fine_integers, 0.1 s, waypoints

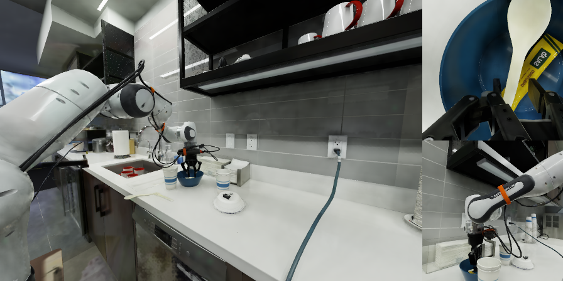R 668 232 49, -4 -12 -99, -64 77 -6, 36. Camera 111 -438 359, 74 67 -9, 67 -74 0
66817,23224,4927,10352,-28811,1481,3631

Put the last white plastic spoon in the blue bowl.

66812,23545,11236,10274,-28840,1507,3596
